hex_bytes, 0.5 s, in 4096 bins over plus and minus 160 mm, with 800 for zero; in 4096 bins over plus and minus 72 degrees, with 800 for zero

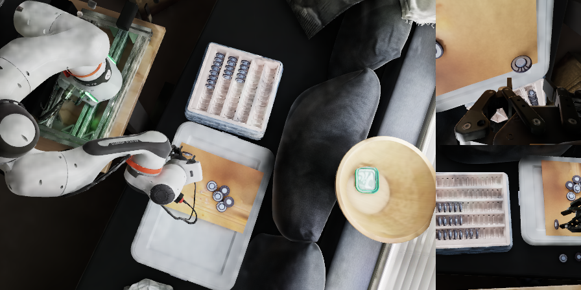R -116 1298 255, 12 84 52, -78 -24 57, 55. Camera 1200, 0 98 22, 100 0 0

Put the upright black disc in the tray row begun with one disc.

7B67D781B8DD948B6FA31
